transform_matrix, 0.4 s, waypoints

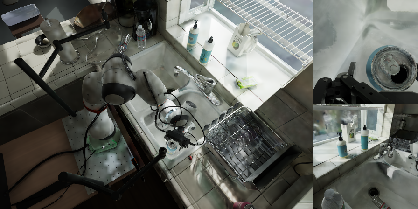R 317 -289 -109, -43 -29 -86, -55 83 0, 88. Camera 86 -480 1013, 23 41 -88, 87 -50 0
matrix: -0.714 -0.553 -0.430 0.317 -0.472 0.833 -0.288 -0.289 0.518 -0.003 -0.856 -0.109; gripper: 0.088

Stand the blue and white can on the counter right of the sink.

matrix: -0.715 -0.559 -0.420 0.313 -0.484 0.829 -0.279 -0.285 0.504 0.004 -0.864 -0.105
